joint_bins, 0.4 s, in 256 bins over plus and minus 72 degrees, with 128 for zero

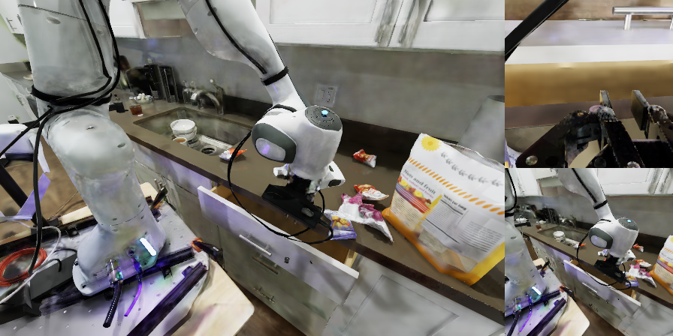R joints 6 15 -41 -143 44 147 -84, 367 -259 13, 11 16 -98, -21 97 14, 27. Camera -8 -485 481, 56 60 -57, 73 -68 0

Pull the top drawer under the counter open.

123 136 135 131 140 130 119 77
